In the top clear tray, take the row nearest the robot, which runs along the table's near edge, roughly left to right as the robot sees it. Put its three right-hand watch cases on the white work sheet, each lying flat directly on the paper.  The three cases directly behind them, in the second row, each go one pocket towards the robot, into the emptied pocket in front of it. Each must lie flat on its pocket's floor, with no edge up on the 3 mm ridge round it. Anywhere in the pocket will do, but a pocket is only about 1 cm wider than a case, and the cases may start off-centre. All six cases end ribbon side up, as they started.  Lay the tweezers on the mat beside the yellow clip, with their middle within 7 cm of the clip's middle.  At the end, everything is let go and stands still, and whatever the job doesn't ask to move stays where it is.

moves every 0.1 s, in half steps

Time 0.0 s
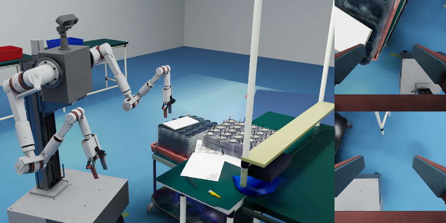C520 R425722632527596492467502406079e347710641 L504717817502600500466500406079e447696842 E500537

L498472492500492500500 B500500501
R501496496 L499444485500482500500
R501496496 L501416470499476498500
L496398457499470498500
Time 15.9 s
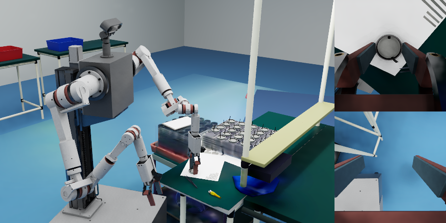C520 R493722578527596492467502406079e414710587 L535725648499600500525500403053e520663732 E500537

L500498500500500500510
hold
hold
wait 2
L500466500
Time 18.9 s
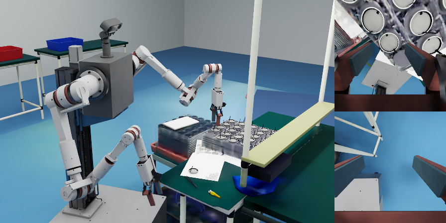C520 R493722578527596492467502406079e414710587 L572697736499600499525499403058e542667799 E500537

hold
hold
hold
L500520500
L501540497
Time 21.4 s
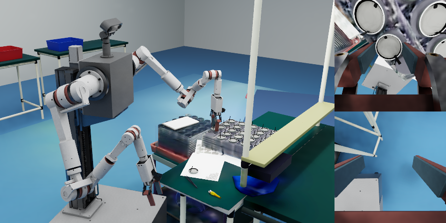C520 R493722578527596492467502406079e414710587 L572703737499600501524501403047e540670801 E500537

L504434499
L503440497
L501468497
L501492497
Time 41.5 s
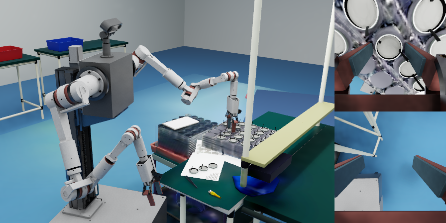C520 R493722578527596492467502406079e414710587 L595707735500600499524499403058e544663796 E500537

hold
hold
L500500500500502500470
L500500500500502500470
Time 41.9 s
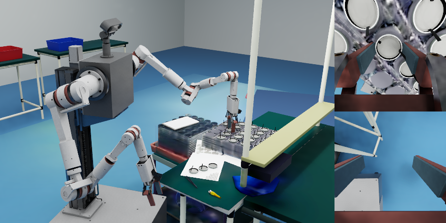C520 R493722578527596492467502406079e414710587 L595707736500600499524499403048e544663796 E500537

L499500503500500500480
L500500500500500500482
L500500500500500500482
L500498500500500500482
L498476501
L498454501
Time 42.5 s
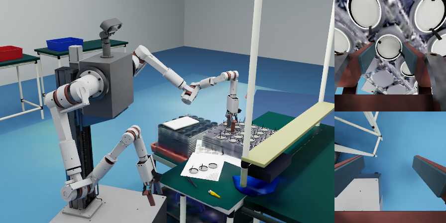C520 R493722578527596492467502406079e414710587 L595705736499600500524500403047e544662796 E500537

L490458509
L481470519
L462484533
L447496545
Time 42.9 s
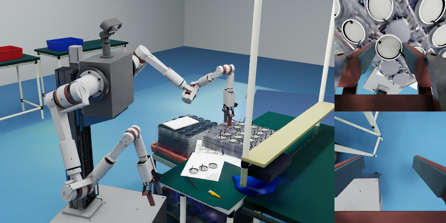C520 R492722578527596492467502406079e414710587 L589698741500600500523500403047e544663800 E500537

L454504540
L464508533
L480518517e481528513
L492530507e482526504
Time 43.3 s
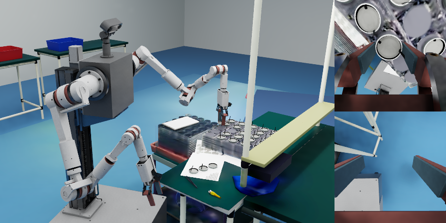C520 R492722578527596492467502406079e414710587 L583701747500600500524500403047e540668805 E500537

L494524502
L499516503
L500508500
hold
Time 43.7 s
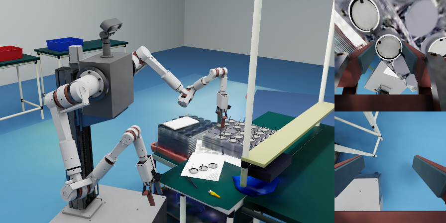C520 R492722578527596492467502406079e414710587 L582704747499600499524500403047e539670806 E500537

hold
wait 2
L500506500
L502512499
L500512500
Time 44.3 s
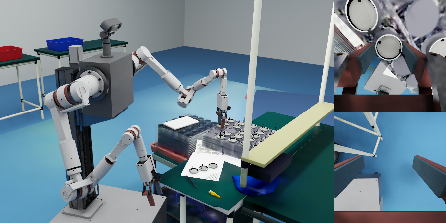C520 R492722578527596492467502406079e414710587 L582706747500600499524499403047e538671806 E500537

L500510500
L500506500
hold
hold
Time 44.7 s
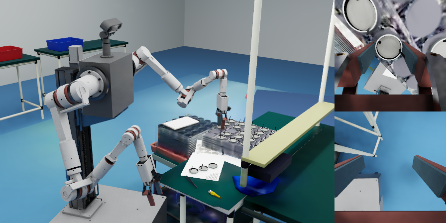C520 R492722578527596492467502406079e414710587 L582707747500600499524499403047e538671806 E500537

hold
L500500500500500500514
L500500500500500500513
L500500500500500500510
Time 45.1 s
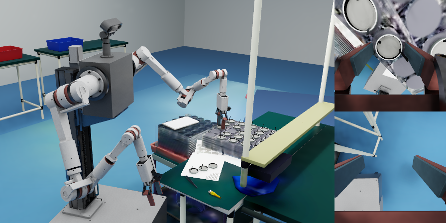C520 R492722578527596492467502406079e414710587 L582707747500600499524499403058e538671806 E500537

hold
hold
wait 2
L500466500
L500434500
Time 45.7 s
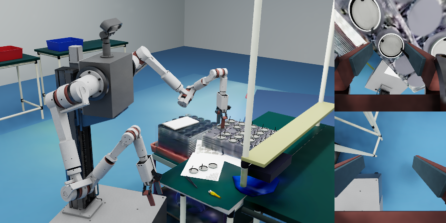C520 R493722578527596492467502406079e414710587 L582703748499600500524501403058e539670805 E500537

L504426494
L505428490
L508450466
L511472444
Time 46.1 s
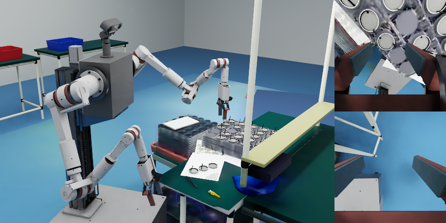C520 R493722578527596492467502406079e414710587 L583690743500600500524500403058e544662799 E500537

L515486422
L520496405
L514508420e503490432
L509516443e497500451
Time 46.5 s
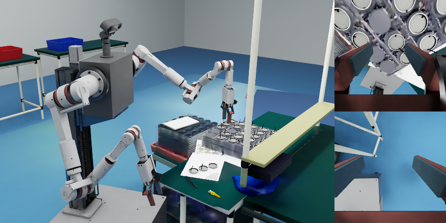C520 R493722578527596492467502406079e414710587 L587691726500600500524500403058e546659786 E500537

L504528467
L502534487
L499528496
L498520501
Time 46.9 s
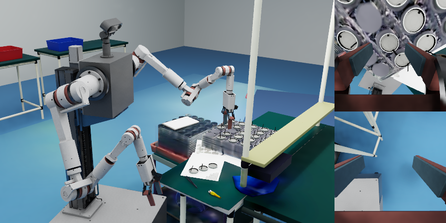C520 R493722578527596492467502406079e414710587 L587696722500600499524499403058e545661783 E500537

L500510500
hold
hold
hold
L500520500
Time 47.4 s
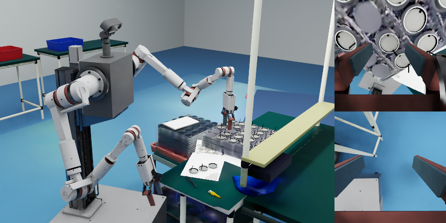C520 R493722578527596492467502406079e414710587 L587698722500600499524499403058e544662783 E500537

L498540501
L497538503
L499532503
L500522500
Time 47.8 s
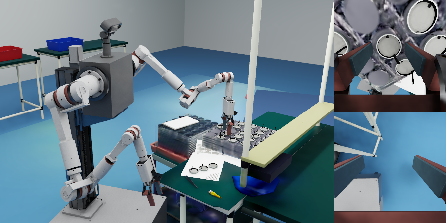C520 R493722578527596492467502406079e414710587 L587705722500600499524499403058e542665785 E500537

L498516501
L500508500
hold
hold
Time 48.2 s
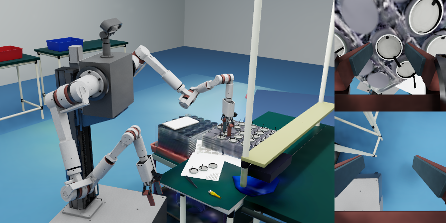C520 R493722578527596492467502406079e414710587 L587707722500600499524499403058e542666785 E500537

hold
L500500500499500498470
L500500500499500498470
L500500500500500500480 B500500500
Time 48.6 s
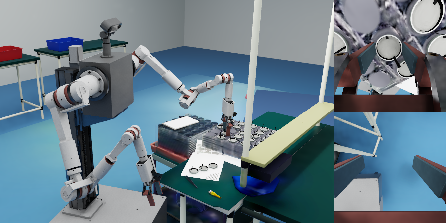C520 R493722578527596492467502406079e414710587 L586706723499600499523500403047e542666785 E500537

L500500500500500500483
L499496498500500500483
L499498498500500500482
L500476500
L499454503
L487460511
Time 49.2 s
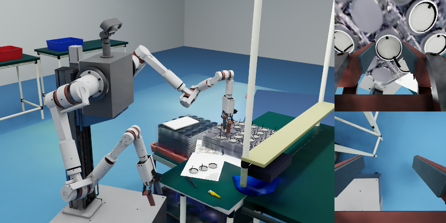C520 R493722578527596492467502406079e414710587 L586701723499600500523500403047e543665785 E500537

L475476521
L459490536
L447498549
L455504542
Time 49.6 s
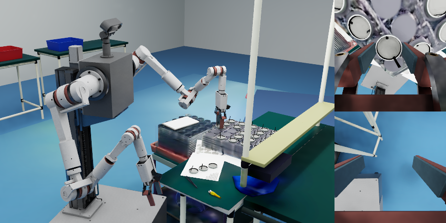C520 R492722578527596492467502406079e414710587 L577698731500600500523500403047e541669790 E500537

L464508533
L479520519e479530513
L492530509e481526506
L497524503
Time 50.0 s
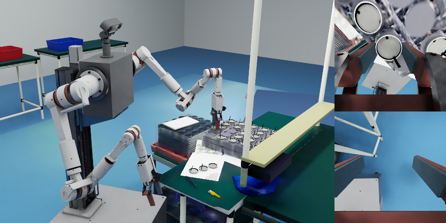C520 R492722578527596492467502406079e414710587 L573703735499600500523500403047e537674794 E500537

L498516501
L500508500
hold
hold
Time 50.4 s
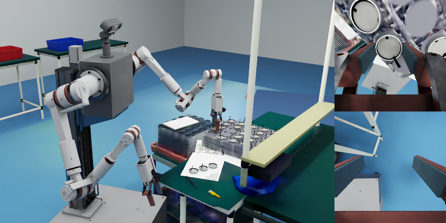C520 R492722578527596492467502406079e414710587 L573704735499600499523499403047e536675794 E500537

hold
L500506500
L501514502
L500514500
L500512500
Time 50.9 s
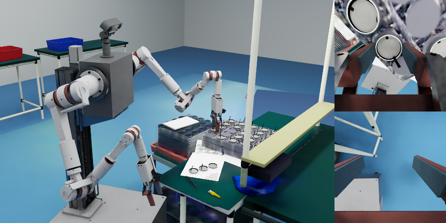C520 R492722578527596492467502406079e414710587 L573706735500600499523499403047e536676795 E500537

L500506500
hold
hold
hold
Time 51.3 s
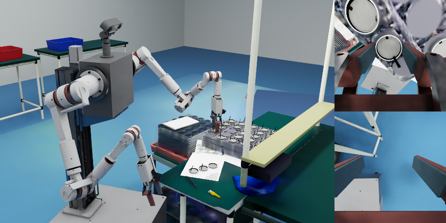C520 R492722578527596492467502406079e414710587 L573707735499600499523499403047e535676795 E500537

L500500500500500500514
L500500500500500500514
L500500500500500500511
hold
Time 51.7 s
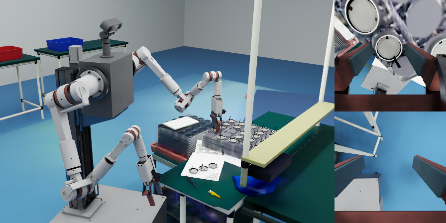C520 R492722578527596492467502406079e414710587 L573707735500600499523499403059e536676795 E500537

hold
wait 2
L500468500
L500434500
L503426495
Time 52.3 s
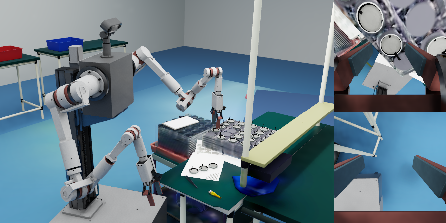C520 R492722578527596492467502406079e414710587 L573699736499600500523500403059e538673792 E500537

L503428489
L508450466
L514472445
L514486422
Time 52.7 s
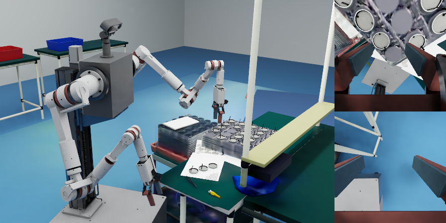C520 R493722578527596492467502406079e414710587 L574690727499600500523500403059e542666784 E500537

L518496406
L514508422500498500500e498484435
L511516442e493496452
L503528465
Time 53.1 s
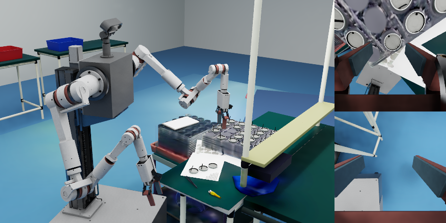C520 R492722578527596492467502406079e414710587 L577692711499600499524499403059e542663772 E500537

L500538487
L499530496
L498520501
L501510502
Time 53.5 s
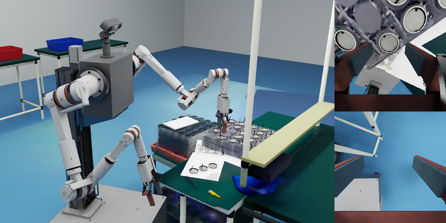C520 R492722578527596492467502406079e414710587 L577697710499600499524499403059e541665772 E500537

hold
hold
hold
L500518500
L498538501
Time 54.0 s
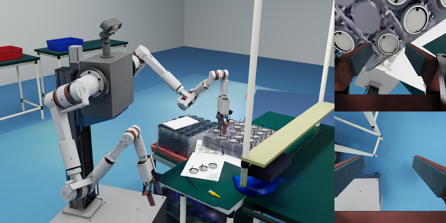C520 R492722578527596492467502406079e414710587 L578700710500600499524499403059e540666773 E500537

L498538501
L498530501
L498520501
L499516503
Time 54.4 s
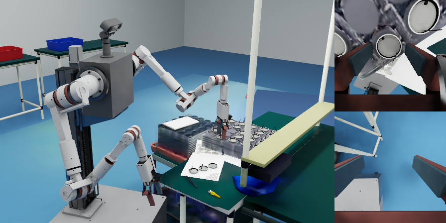C520 R492722578527596492467502406079e414710587 L577705710499600499524499403059e539669774 E500537

L500508500
hold
hold
hold
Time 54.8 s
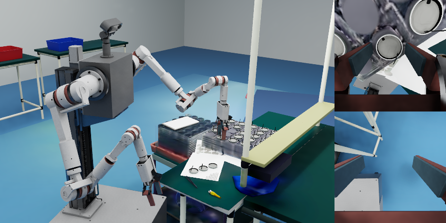C520 R492722578527596492467502406079e414710587 L577707710499600499524499403059e538670774 E500537

L500500500499500498469
L500500500499500498469
L500500500500500500480
L500500500500500500482
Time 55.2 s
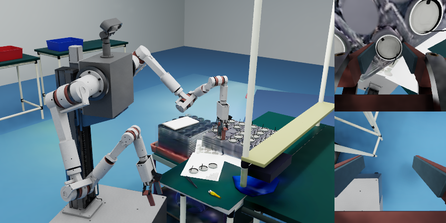C520 R492722578527596492467502406079e414710587 L577707710500600499524499403047e538670775 E500537

L500500500500500500482
L500500500500500500482
L500476500
L498452501
L489458510
L477472520
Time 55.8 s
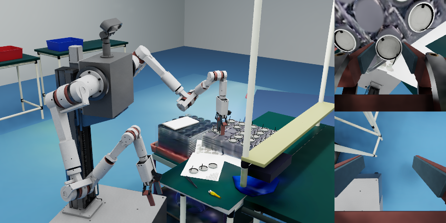C520 R492722578527596492467502406079e414710587 L576699712500600499524499403047e539668774 E500537

L459488536
L445498550
L451504543
L461508534
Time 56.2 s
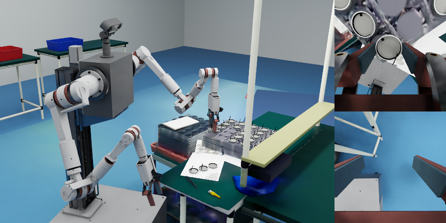C520 R492722578527596492467502406079e414710587 L566698720500600499524499403047e536674779 E500537

L477520520e478530511
L490530508e481526506
L494524502
L499518503
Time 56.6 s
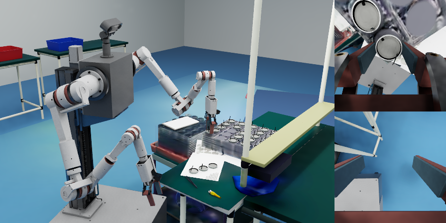C520 R492722578527596492467502406079e414710587 L563703723500600499524499403047e533679781 E500537

L500508500
hold
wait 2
L501508502
L501514502
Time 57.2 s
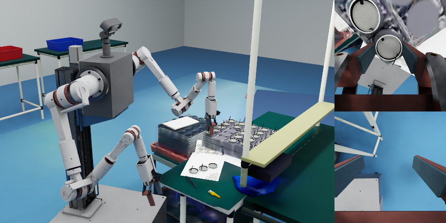C520 R492722578527596492467502406079e414710587 L563705723500600499524499403047e532680782 E500537

L500514500
L500512500
L500508500
hold
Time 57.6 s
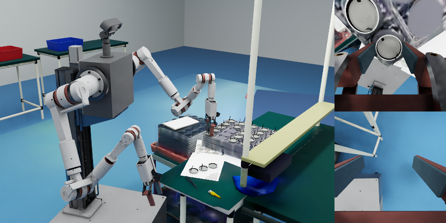C520 R492722578527596492467502406079e414710587 L563707723500600499524499403047e532681783 E500537

hold
hold
L500500500500500500514
L500500500500500500513
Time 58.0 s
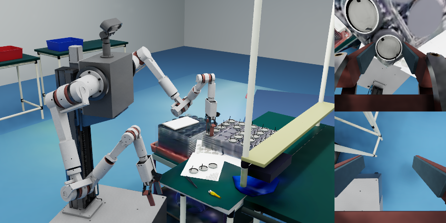C520 R492722578527596492467502406079e414710587 L563707723500600499524499403053e532681783 E500537

L500500500500500500510
hold
hold
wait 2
L500470500
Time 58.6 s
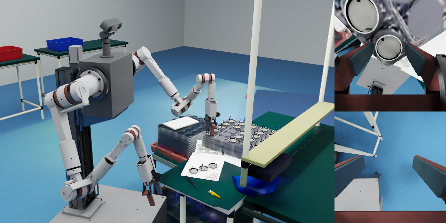C520 R492722578527596492467502406079e414710587 L563706723500600500524500403058e532680782 E500537

L500438500
L502420499
L503410497
L503426497
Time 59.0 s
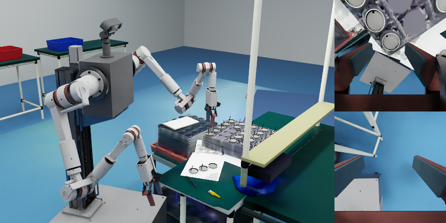C520 R492722578527596492467502406079e414710587 L563692724499600500524500403058e536673777 E500537

L501446497
L501472497
L501492497e498500488
Le495504491
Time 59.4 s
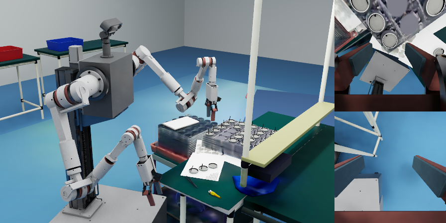C520 R492722578527596492467502406079e414710587 L563685723500600499524499403058e538670774 E500537

hold
hold
hold
R514478518503512503494
R529454537506522506494
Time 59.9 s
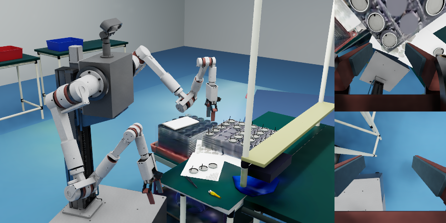C520 R494719580524597492460502408076e421708589 L563685723500600499524499403058e538670773 E500537

R553434560507530508486
R569426576509540510490
R582446591509540510485
R585468600509540510490
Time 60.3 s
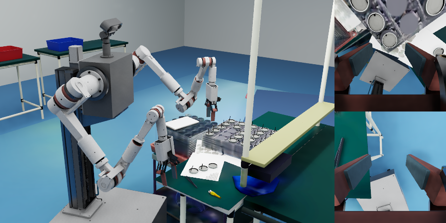C520 R506708593515599492437503423061e447701598 L563685723500600499524499403058e538670773 E500537

R584486603510540511485
R585494605512538511490
R574496598510534511487
R564498586509532510492
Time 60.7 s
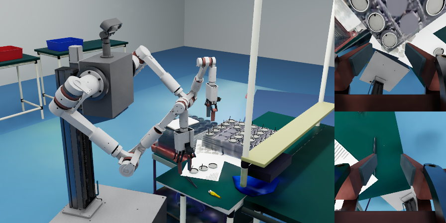C520 R525707617503600497414501449041e464691619 L563685723500600499524499403058e538670773 E500537

R550510564506524506493e529470537
R534522548504514507500e515484514
R518530522503506503500
R505534509
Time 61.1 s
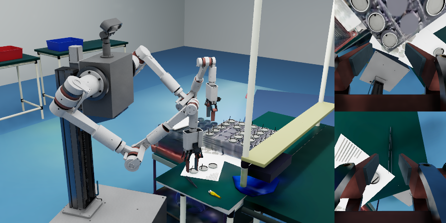C520 R531710625500600500409500458036e467687624 L563685723500600499524499403058e538670773 E500537

R499530503
R499520503e492510482
R500510500e498504480
R500502494
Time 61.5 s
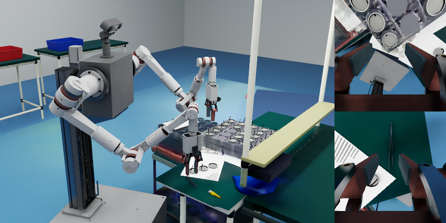C520 R531715626500600501409500458036e465690622 L563685723500600499524499403058e538670773 E500537

hold
hold
R500520494
R499540485498502501500
R496538489
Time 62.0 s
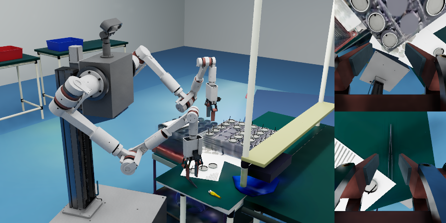C520 R532720624500600500409500458036e463691621 L563685723500600499524499403058e538670773 E500537

R497530497
R498522501e489510480
R498516501e493508477
R499508498
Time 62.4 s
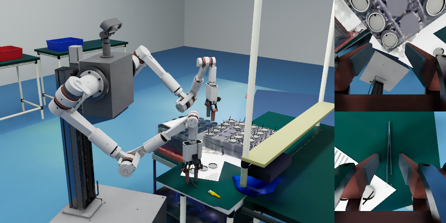C520 R531724624499600500409499458036e461693619 L563685723500600499524499403058e538670773 E500537

hold
hold
hold
R500500500500500500464
R500500500500500500464
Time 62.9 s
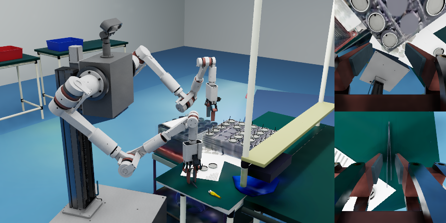C520 R531724624500600500409499458013e461693619 L563685723500600499524499403058e538670773 E500537

R500500500500500500477
hold
hold
hold
R501476497
